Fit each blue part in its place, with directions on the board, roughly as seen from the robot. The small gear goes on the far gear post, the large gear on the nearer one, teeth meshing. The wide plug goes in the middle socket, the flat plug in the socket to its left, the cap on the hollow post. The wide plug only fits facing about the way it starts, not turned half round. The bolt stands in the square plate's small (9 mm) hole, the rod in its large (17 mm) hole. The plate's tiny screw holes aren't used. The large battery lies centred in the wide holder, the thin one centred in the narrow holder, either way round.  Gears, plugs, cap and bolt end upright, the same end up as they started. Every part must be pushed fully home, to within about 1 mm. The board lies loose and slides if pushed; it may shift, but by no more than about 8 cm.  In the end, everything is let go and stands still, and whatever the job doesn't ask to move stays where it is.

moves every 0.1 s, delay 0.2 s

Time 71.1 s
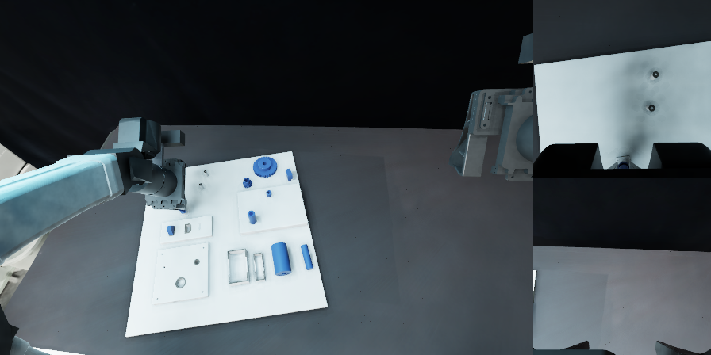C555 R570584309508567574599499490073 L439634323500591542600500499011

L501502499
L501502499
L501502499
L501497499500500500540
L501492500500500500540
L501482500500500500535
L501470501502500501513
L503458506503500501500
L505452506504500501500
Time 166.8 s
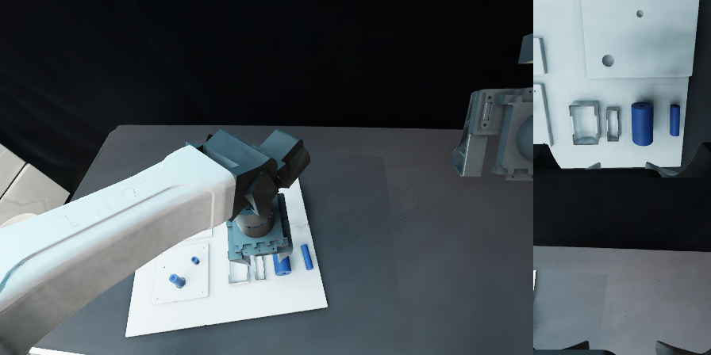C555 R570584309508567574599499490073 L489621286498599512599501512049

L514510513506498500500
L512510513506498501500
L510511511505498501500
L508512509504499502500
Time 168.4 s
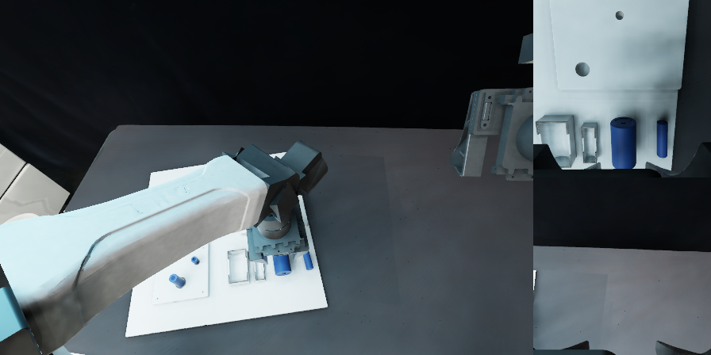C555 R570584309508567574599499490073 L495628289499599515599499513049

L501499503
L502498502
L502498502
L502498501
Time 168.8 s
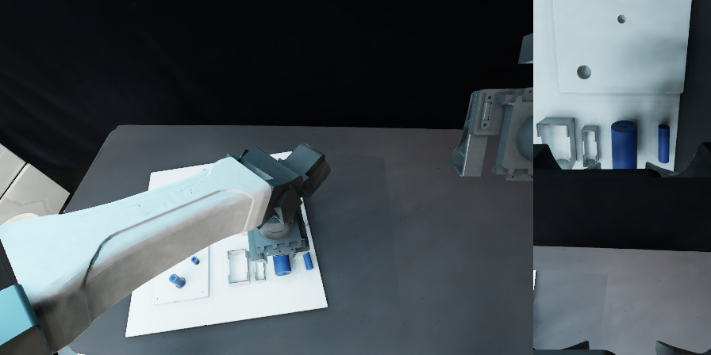C555 R570584309508567574599499490073 L495629289497599517599501514049

L502498501
L502498501
L502498501
L502498501
L502498501
L501498501
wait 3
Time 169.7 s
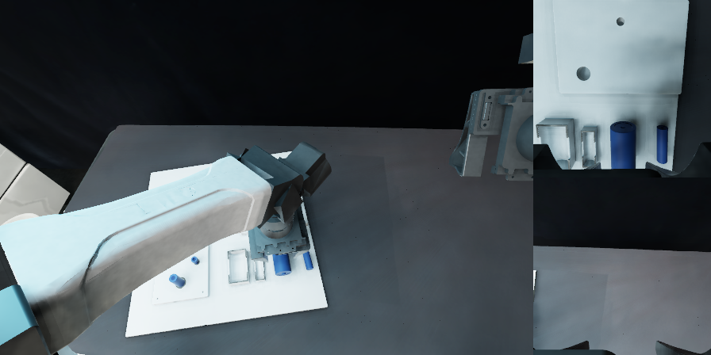C555 R570584309508567574599499490073 L495628290497598517599501514049

L500504501
L499509502500499499500
L499513503
L497516501
L494519499
L492520496497499502500
L492520496496499502500
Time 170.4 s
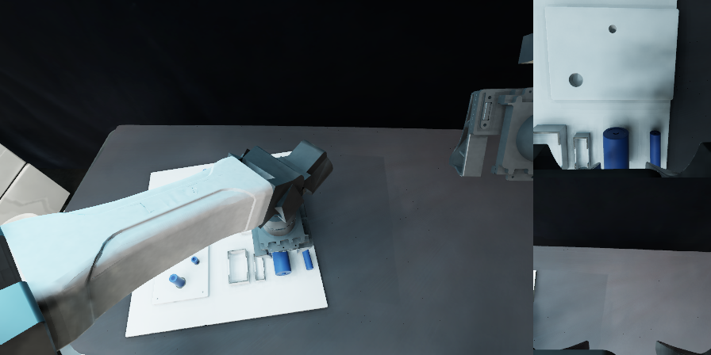C555 R570584309508567574599499490073 L497630292500598520599498514049

L492519496496500502500
L491518495497500502500
L490515495497500502500
L490513494497499502500
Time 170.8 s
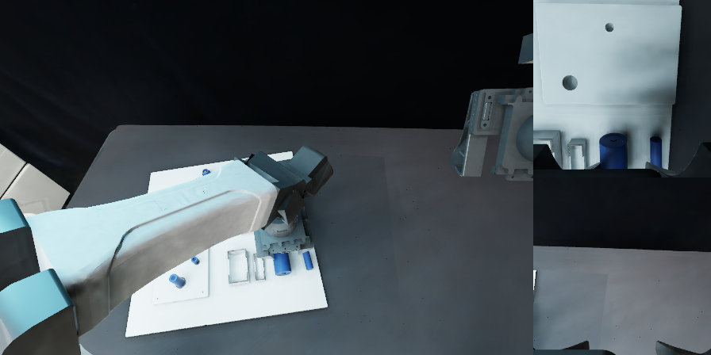C555 R570584309508567574599499490073 L498633292499598520599498514049

L491510495497499502500
L490510494497499502500
L490510494496500502500
L490510494496500502500
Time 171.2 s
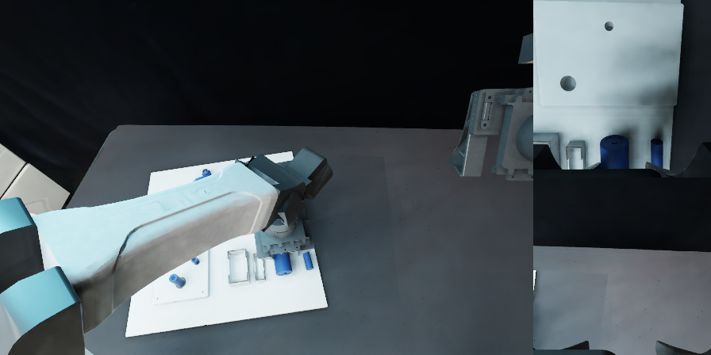C555 R570584309508567574599499490073 L498633292499598520599498514049

L491508495497500502500
L494505496
L498502498
hold
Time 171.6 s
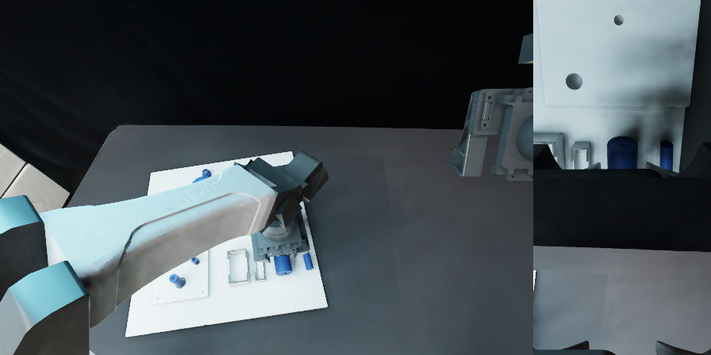C555 R570584309508567574599499490073 L495636291497598518599500515049

hold
hold
L500500500500500500460
L500500500500500500460
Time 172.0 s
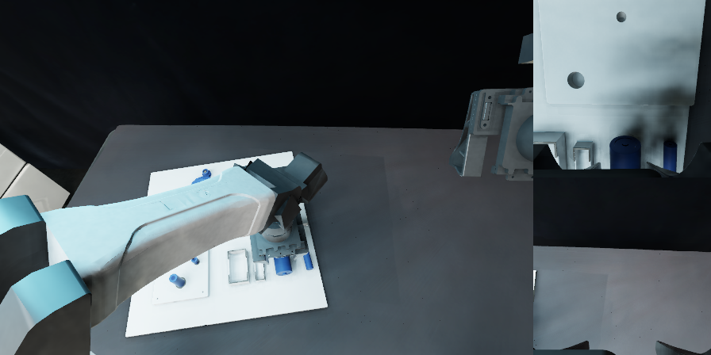C555 R570584309508567574599499490073 L495636291497598518599501514049

L500500500500500500466
L500500500500500500471
L500500500500500500471
L500500500500500500471
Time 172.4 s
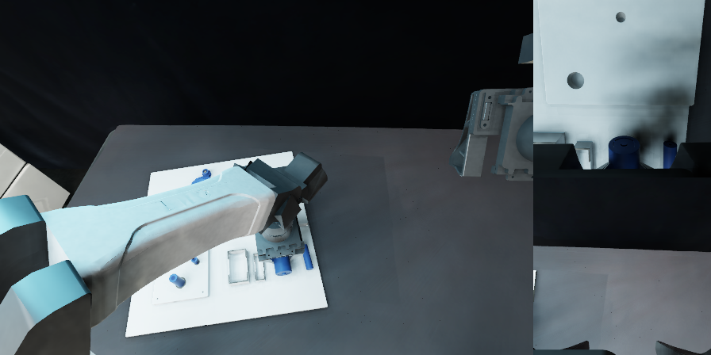C555 R570584309508567574599499490073 L495636291497598518599500514029

L501496501501500499490
L502492501502500498490
L503486502504500497490
L504480503505500495490
L501471503505500495490
L499463503505500496490
L490456501504500496490
L483452499503500498490
L474457498503501498490
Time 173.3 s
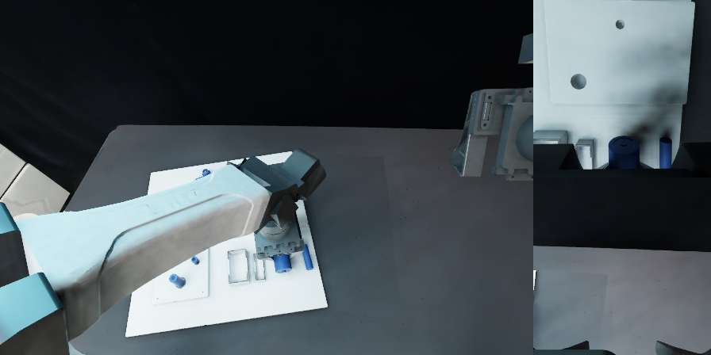C555 R570584309508567574599499490073 L494632292499598520599498514029

L469463496503502499490
L464475493503503500490
L462487488501503501490
L468495486499503502490
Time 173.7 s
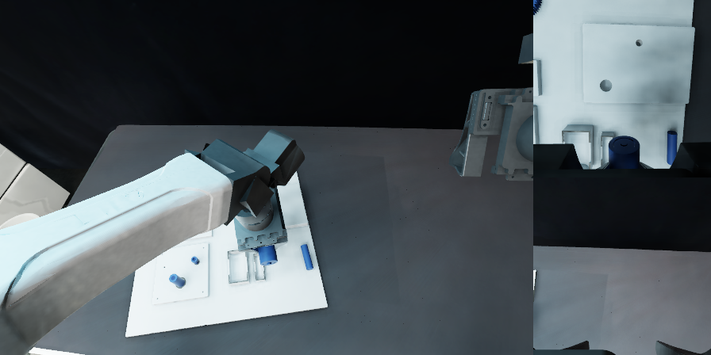C555 R570584309508567574599499490073 L486622293501597524599496515029

L476499490500503501490
L483501493501503499490
L487501494502503498490
L493498499503502497490
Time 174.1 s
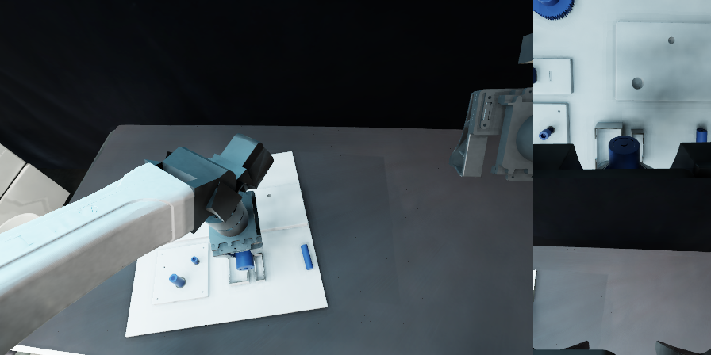C555 R570584309508567574599499490073 L476624290497598521599500514029

L499497502504502496490
L502497503504502496490
L502498502504501496490
L502498502504501496490
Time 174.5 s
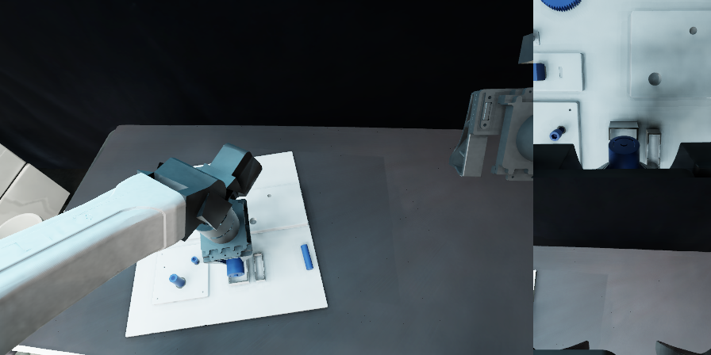C555 R570584309508567574599499490073 L473627289496598520599501513029

L503498502504501496490
L504498502504501496490
L504496502504500496490
L504494502503500496490
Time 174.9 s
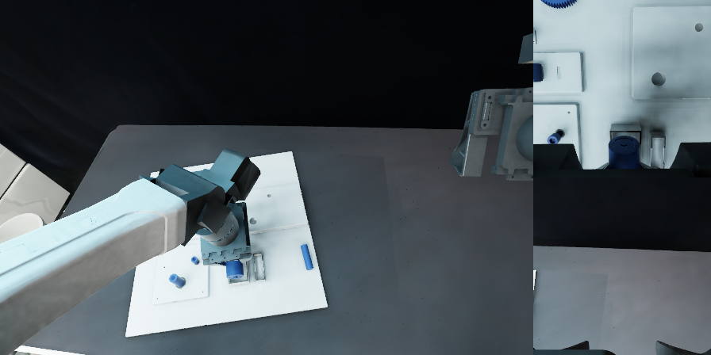C555 R570584309508567574599499490073 L472629289496598521599501512029

L504492502503500496490
L504491502503500496490
L504491502503500496490
L504492501503500496490
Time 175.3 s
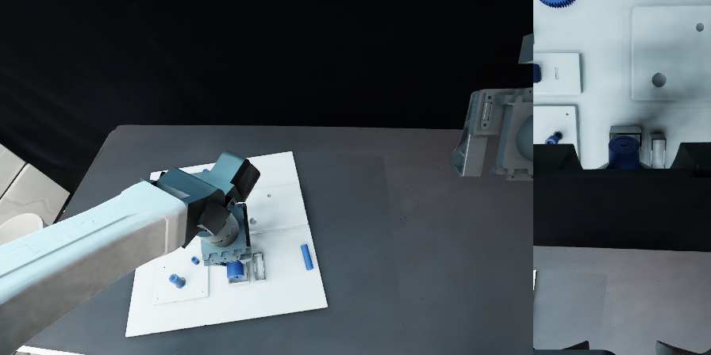C555 R570584309508567574599499490073 L472630289497598521599500512029

L504492501503500497490
L502495501
L501498500
hold
hold
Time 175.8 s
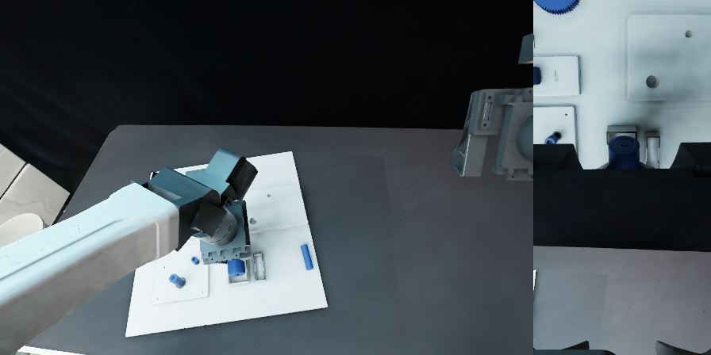C555 R570584309508567574599499490073 L473628289500597524599497512029

hold
L500502498499500500490
L500504497498500501490
L500506497497500501490
L499507497497500502490
L499509497496500502490
L498511496495500503490
L498513496494500503490
L498514495494500504490
L498513496494500504490
L498512496495500503490
L497512496495500503490
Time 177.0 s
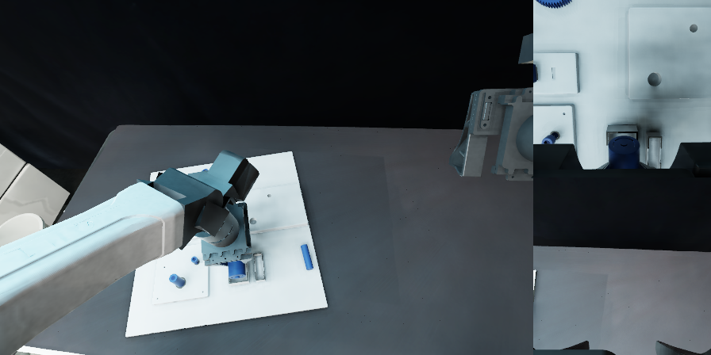C555 R570584309508567574599499490073 L473630289499598521599499512029

L498512496495500503490
L498513497495500503490
L499513498495500503490
L500513500496500503490
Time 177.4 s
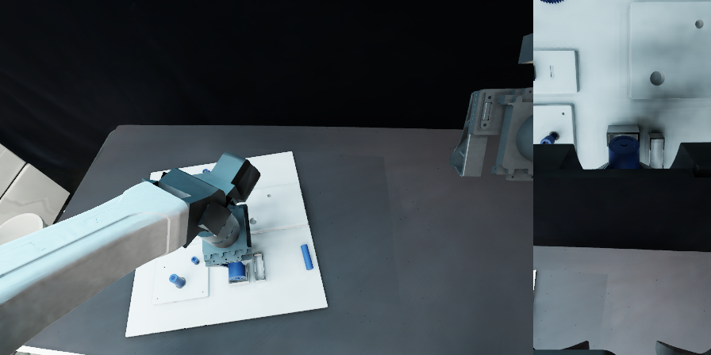C555 R570584309508567574599499490073 L473631288498598519599500512029

L501512502498500502490
L501510502
L501508502
L500508500
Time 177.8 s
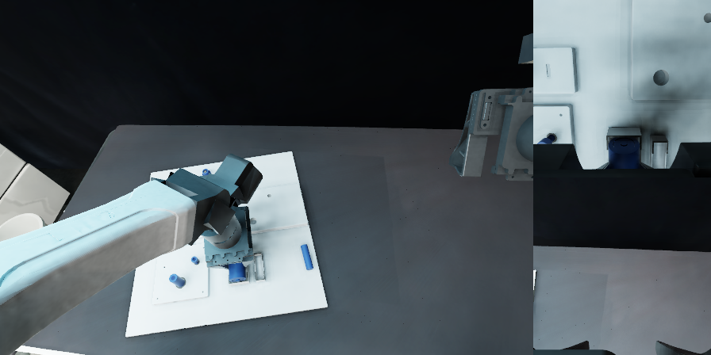C555 R570584309508567574599499490073 L473633289497598518599501512029

L499508499497500502490
L499508499497500502490
L499508499497500502490
L499506499
